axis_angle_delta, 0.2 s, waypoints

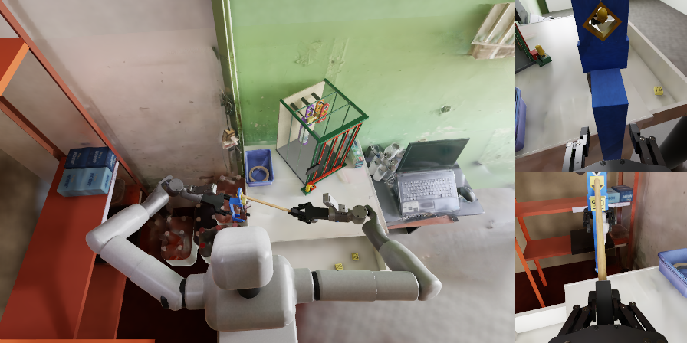R 318 -191 165, 18 97 -15, 98 -18 0, 18. L 368 79 133, -19 -89 -42, -98 21 0, 51. Camera -133 -25 1241, 52 -1 -85, -5 -100 -1

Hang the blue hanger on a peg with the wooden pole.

right position: 0.0 0.0 0.1; rotation: 0.50 -0.84 0.18 0.2; gripper: 0.0
left position: 0.1 0.5 0.3; gripper: 5.2
